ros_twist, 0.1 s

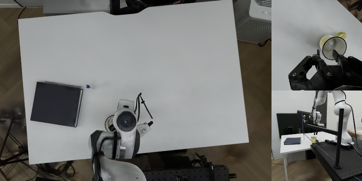R 432 149 122, -7 12 -99, -52 84 14, 42. Camera 527 79 1237, 4 -1 -100, -9 -100 1

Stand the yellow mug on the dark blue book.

twist: {linear: {x: 0.006, y: 0.003, z: -0.115}, angular: {x: 0.00, y: 0.00, z: 0.00}}
gripper: {position: 0.041}
